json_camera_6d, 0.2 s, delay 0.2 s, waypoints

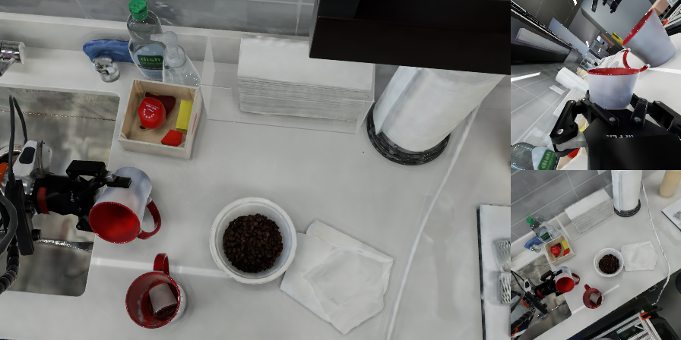R -219 59 887, 99 12 -4, -7 80 59, 84. Camera 948, 0 -29 -96
{"arm": {"position": [-0.219, 0.059, 0.887], "rotation": [-0.102, 0.587, -0.803, -0.070, 0.801, 0.594], "gripper": 0.084}}

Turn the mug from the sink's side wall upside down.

{"arm": {"position": [-0.216, 0.064, 0.868], "rotation": [-0.131, 0.933, -0.336, -0.010, 0.338, 0.941], "gripper": 0.044}}
